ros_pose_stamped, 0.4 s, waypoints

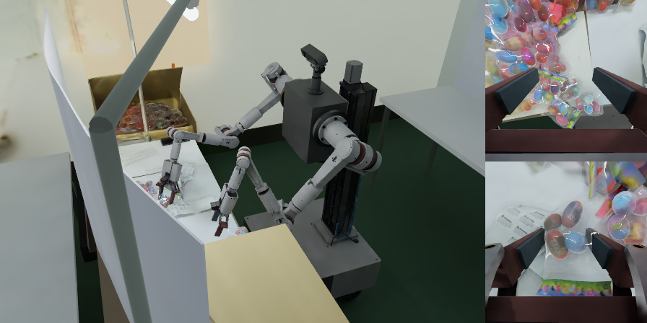R 729 -111 33, 34 28 -90, 63 -78 0, 60. L 597 286 166, 34 -5 -94, -15 -99 0, 78. Base. Camera 906 1478 1320, -28 -78 -56, -94 33 0
right_pose: {position: {x: 0.7290, y: -0.1109, z: 0.0326}, orientation: {x: -0.919, y: -0.325, z: -0.211, w: 0.076}}
right_gripper: {position: 0.0600}
left_pose: {position: {x: 0.5966, y: 0.2864, z: 0.1657}, orientation: {x: 0.982, y: -0.075, z: 0.176, w: 0.013}}
left_gripper: {position: 0.0778}
base: {forward: 0.0000, left: 0.0000, turn_left: 0.000}

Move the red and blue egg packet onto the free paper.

right_pose: {position: {x: 0.7300, y: -0.1097, z: 0.0795}, orientation: {x: -0.919, y: -0.324, z: -0.212, w: 0.074}}
right_gripper: {position: 0.0417}
left_pose: {position: {x: 0.5966, y: 0.2865, z: 0.1657}, orientation: {x: 0.982, y: -0.075, z: 0.176, w: 0.013}}
base: {forward: -0.0001, left: 0.0000, turn_left: 0.001}
